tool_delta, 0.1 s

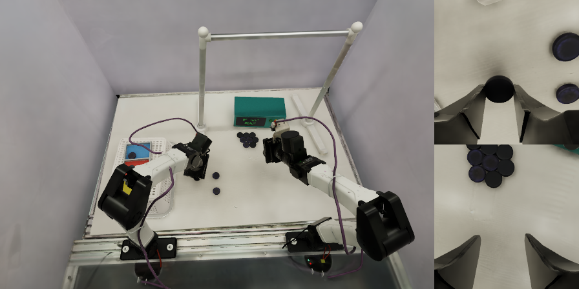R 208 813 461, -27 59 76, 94 0 33, 50. L -95 884 381, 6 96 29, 98 0 -19, 29. Camera 926, -1 86 52, 100 1 0

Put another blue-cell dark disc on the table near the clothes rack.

R500500500500500500501 L509508522501508497489
